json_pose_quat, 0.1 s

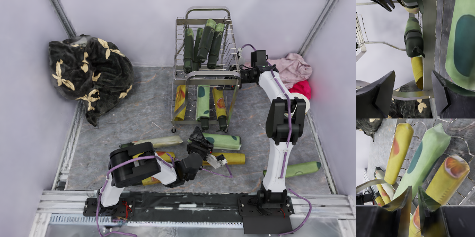R 499 -164 147, 33 81 -49, 32 -58 -75, 9. L 278 -55 105, 90 -42 -13, -12 4 -99, 56. Camera -158 12 962, 51 2 -86, 0 -100 -2
{"right": {"position": [0.499, -0.164, 0.147], "rotation": [0.454, -0.859, -0.067, -0.226], "gripper": 0.009}, "left": {"position": [0.278, -0.055, 0.105], "rotation": [0.348, -0.408, 0.630, -0.561], "gripper": 0.056}}

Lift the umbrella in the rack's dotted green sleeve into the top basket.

{"right": {"position": [0.497, -0.145, 0.150], "rotation": [0.482, -0.847, -0.091, -0.206], "gripper": 0.008}, "left": {"position": [0.278, -0.055, 0.106], "gripper": 0.057}}
